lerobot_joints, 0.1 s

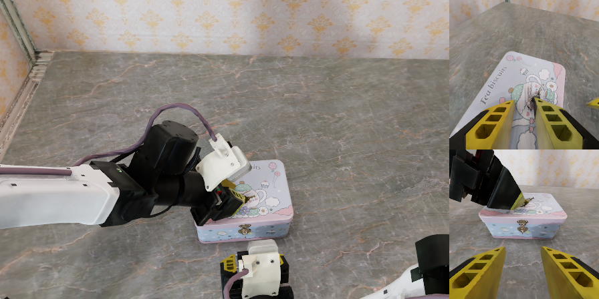R joints 86 97 30 13 66 52, 173 -32 61, 93 17 -33, 18 -98 1, 49. L joints -37 91 43 8 17 13, 284 3 89, 37 -69 -62, -88 -48 0, 26. Camera -98 -19 697, 62 6 -78, 7 -100 -2
{"right_j1.pos": 85.7, "right_j2.pos": 97.4, "right_j3.pos": 29.8, "right_j4.pos": 13.2, "right_j5.pos": 66.2, "right_j6.pos": 51.7, "right_grip.pos": 53, "left_j1.pos": -36.9, "left_j2.pos": 91.1, "left_j3.pos": 42.9, "left_j4.pos": 8.3, "left_j5.pos": 17.0, "left_j6.pos": 13.3, "left_grip.pos": 28}

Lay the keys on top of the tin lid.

{"right_j1.pos": 85.7, "right_j2.pos": 97.4, "right_j3.pos": 29.8, "right_j4.pos": 13.2, "right_j5.pos": 66.2, "right_j6.pos": 51.7, "right_grip.pos": 54, "left_j1.pos": -36.1, "left_j2.pos": 86.3, "left_j3.pos": 44.0, "left_j4.pos": 3.8, "left_j5.pos": 18.1, "left_j6.pos": 13.8, "left_grip.pos": 29}
